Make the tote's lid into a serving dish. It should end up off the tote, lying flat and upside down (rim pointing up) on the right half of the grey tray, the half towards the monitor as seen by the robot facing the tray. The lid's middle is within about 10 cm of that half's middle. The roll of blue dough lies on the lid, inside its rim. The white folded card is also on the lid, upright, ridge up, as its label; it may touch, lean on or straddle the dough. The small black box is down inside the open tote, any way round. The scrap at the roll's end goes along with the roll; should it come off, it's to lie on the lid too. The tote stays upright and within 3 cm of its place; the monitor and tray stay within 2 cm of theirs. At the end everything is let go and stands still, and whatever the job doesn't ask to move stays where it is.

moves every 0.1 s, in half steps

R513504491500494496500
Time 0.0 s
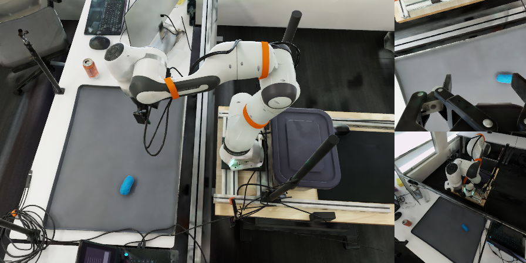C563 R459757398522598496472502404088e563691397

R526506483502486492500
R552514465501472483500
R574518451502462477500
R598522438503452470500
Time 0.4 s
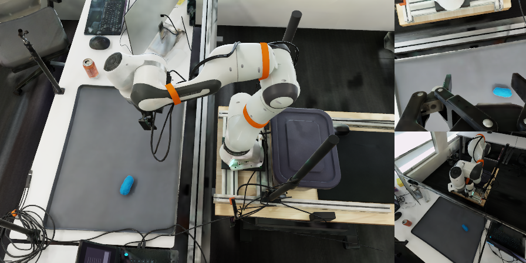C563 R465759392530595499485503401088e563691397

R614524432502444468500
R621526431501440465495
R626526431499438464495
R627526432497438465494
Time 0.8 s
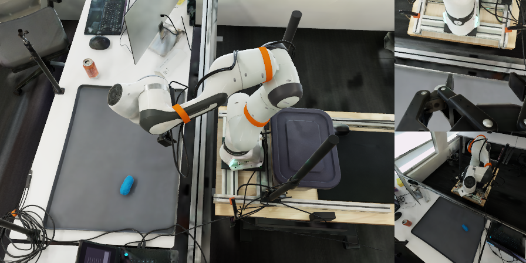C563 R482764380546588511516504401082e564692398

R627524432495440464500
R629524428491440463500
R627524428490442460500
R627524428490442460495
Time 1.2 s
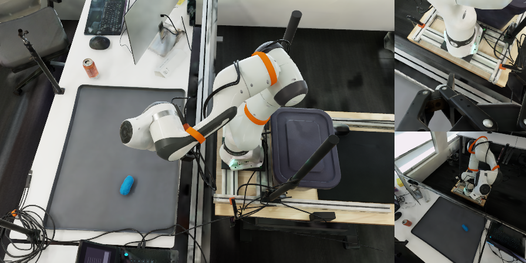C563 R500768369557578525546495411079e565692399

R623524428489442457495
R621524427490444455493
R619524426490444455500
R619522426491444454494
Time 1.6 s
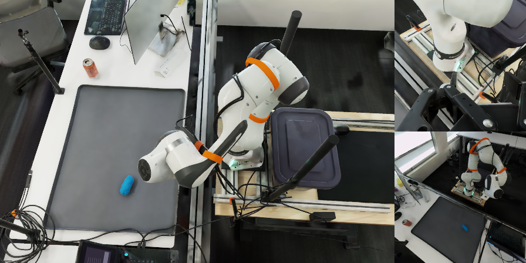C563 R519773357562567540567480429071e563691398

R619522426492444452500
R619520426490446451493
R619518426491446449500
R617516425491446449494
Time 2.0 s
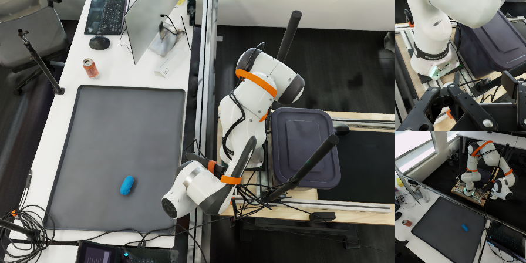C563 R538778347562555555578460452064e556691394

R615514422491446449500
R615512417490446451493
R615514415490448451500
R616516413489448448495
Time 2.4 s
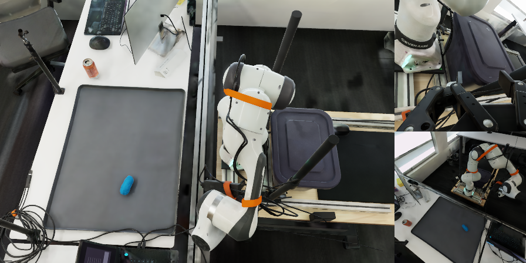C563 R554780338557545569578443473058e548691386

R619518412489448448500
R621520413490450447495
R623520412492450447500
R624522415492450447500
